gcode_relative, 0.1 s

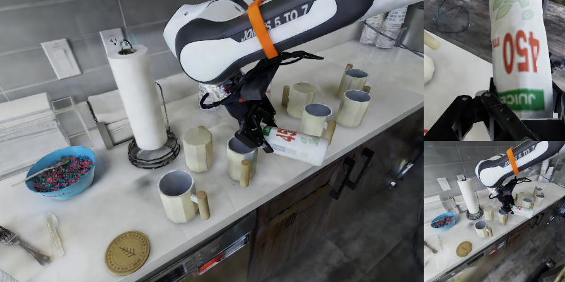R 498 167 139, -45 -44 -78, -51 84 -18, 57. Camera 187 505 521, 67 -36 -65, -51 -86 -5

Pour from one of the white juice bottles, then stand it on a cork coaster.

G91 G1 X-0.2 Y-0.2 Z-2.9 A2.3 B-3.5 C-0.1 S17.6
